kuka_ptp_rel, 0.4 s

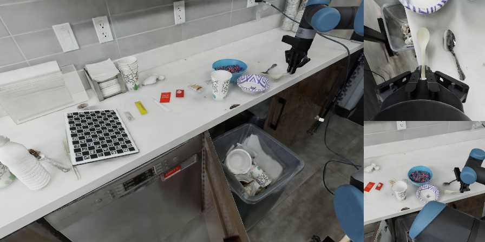R joints -223 -51 68 -105 -87 -123, 636 -395 48, 1 7 -100, 98 -18 0, 11. Camera 158 505 507, 66 -37 -65, -53 -85 -6

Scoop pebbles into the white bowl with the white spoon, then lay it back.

PTP_REL {A1 0.02, A2 0.05, A3 0.36, A4 -0.52, A5 0.00, A6 -0.07}
GRIP(0.0)
